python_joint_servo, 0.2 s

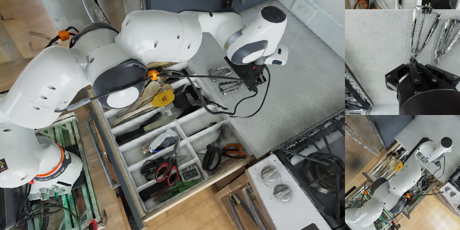R joints 4 50 -3 -65 4 125 -5, 805 25 35, 15 2 -99, -8 100 1, 10. Camera 299 -345 783, 18 41 -89, 92 -39 1
arm.servo_j([0.062, 0.877, -0.052, -1.132, 0.062, 2.176, -0.092])
arm.gripper.move(0.010)

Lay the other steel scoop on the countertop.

arm.servo_j([0.058, 0.927, -0.051, -1.069, 0.063, 2.182, -0.096])
arm.gripper.move(0.000)
